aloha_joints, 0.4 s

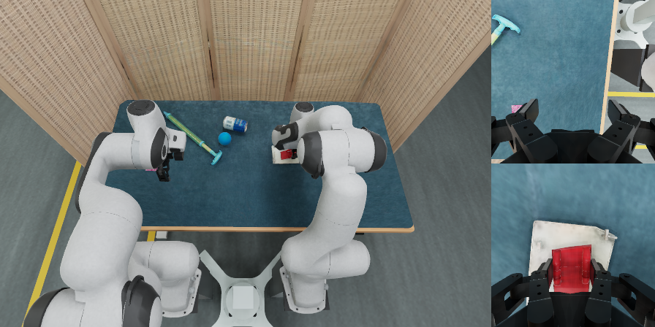R joints -4 27 3 -126 -4 150 37, 542 -264 26, -4 -2 -100, -99 -17 4, 42. L joints 0 -40 0 -154 1 112 45, 323 251 305, -3 1 -100, -100 1 3, 85. Camera -135 -1 1193, 47 -2 -88, -3 -100 1
[0.001, -0.700, -0.002, -2.681, 0.013, 1.947, 0.779, 1.00, -0.064, 0.464, 0.046, -2.200, -0.075, 2.624, 0.654, 0.49]

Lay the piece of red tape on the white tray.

[0.001, -0.700, -0.002, -2.681, 0.013, 1.947, 0.779, 1.00, -0.081, 0.479, 0.057, -2.176, -0.056, 2.641, 0.624, 0.03]
